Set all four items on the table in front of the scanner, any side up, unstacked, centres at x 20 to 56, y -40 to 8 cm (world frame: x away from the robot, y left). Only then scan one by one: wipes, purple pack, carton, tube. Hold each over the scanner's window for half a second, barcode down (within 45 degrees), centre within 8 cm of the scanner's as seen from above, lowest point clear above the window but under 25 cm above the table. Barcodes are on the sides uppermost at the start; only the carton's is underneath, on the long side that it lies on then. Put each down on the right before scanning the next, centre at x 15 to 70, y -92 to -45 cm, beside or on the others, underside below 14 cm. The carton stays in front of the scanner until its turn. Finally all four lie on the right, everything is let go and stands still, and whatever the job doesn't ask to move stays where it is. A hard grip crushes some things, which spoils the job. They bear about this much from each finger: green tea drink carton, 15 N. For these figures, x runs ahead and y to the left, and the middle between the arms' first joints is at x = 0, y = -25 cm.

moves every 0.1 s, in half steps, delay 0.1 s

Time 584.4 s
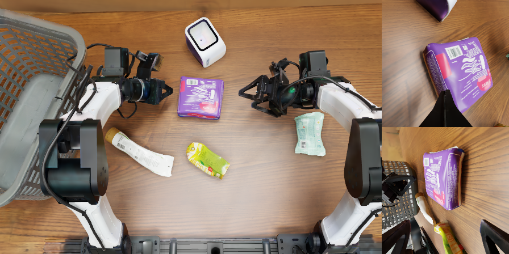C571 R530704341416553515552585493078 L478709350566569530574447458000

R471496514493494513500 L506506497497506494500
R475496509496494510500 L504506496496504496500
R480496509497494509500 L506508497496504496500
R483496509499494507500 L504508496
R483498509499494504500 L503504497
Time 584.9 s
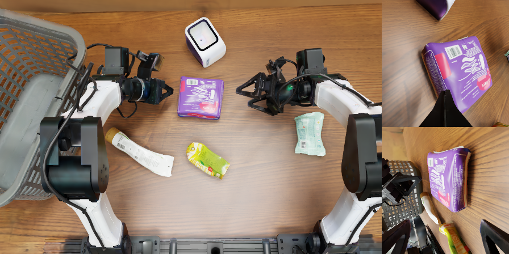C571 R528703342414549513548587491078 L479710350568568528572445458000

R485500508499496504500
R486502506
R489502503
R493500504
R497498503
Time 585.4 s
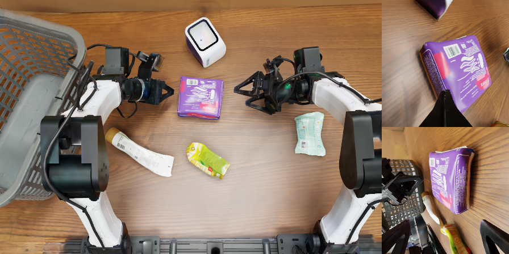C571 R527704342413548512547588491078 L479709350569567527571444458000

hold
hold
hold
R490520507 L500522506
R478538515500498500500 L502544513501496501500
R468558519497496500500 L506562514
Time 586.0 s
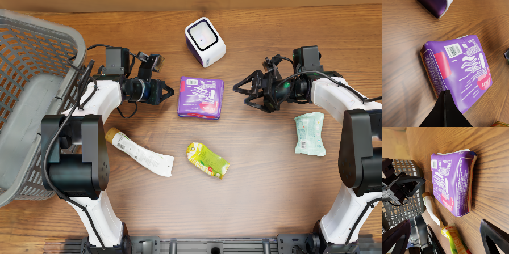C571 R525704344413547512546588493078 L479711351569567528571445457000

R464566521496496499500 L510574507497494500500
R467556518 L517572491490494502500
R469542515 L522564480487494502500
R473526511 L518542481490496502500
R475518509497502494500 L518528481492498503500
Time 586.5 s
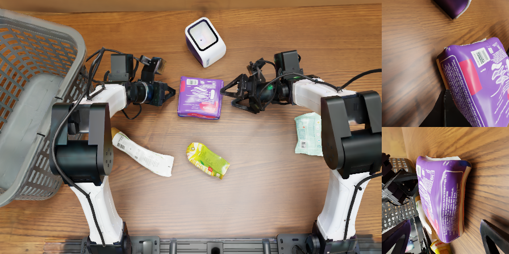C571 R517715347411546508545589495078 L480721355569566531572445457000

R472512509497504494500 L512522481492498503500
R468508511500504494500 L509520484493498502500
R465508508498504496500 L508518483493498502500
R465510508497504494500 L508518483494498503500
R466510509497506494500 L508516486494498503500
